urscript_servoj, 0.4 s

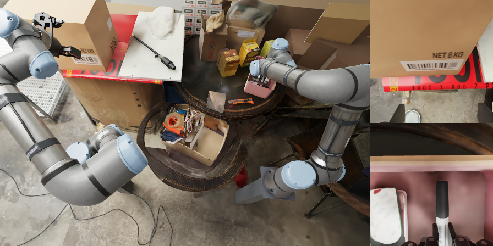R joints -74 -121 -97 -55 92 124, 626 -429 38, -6 2 -100, -95 31 6, 15. L joints -44 -52 -110 -86 70 43, 368 534 438, 48 1 -88, -1 -100 -2, 88. Camera -222 11 1081, 44 2 -90, 8 -100 2
servoj([-1.2889, -2.1057, -1.6871, -0.9651, 1.6002, 2.1662]) # right
rq_move(211) # right
servoj([-0.7713, -0.9102, -1.9263, -1.5084, 1.2276, 0.7439]) # left
rq_move(0) # left

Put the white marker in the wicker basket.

servoj([-1.2628, -1.9716, -1.5590, -1.2193, 1.5971, 2.1445]) # right
rq_move(254) # right
